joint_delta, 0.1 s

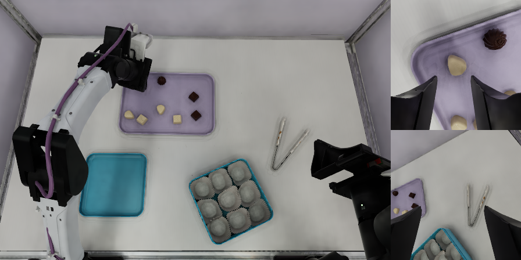R joints 24 42 55 -36 31 34, 254 -266 294, 93 -14 -33, -26 -90 -35, 86. L joints -10 138 117 -40 4 9, 545 193 39, 46 -17 -87, -35 -94 0, 45. Camera 145 11 760, 32 0 -95, 0 -100 0

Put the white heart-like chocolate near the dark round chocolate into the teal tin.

L497500517511506511500
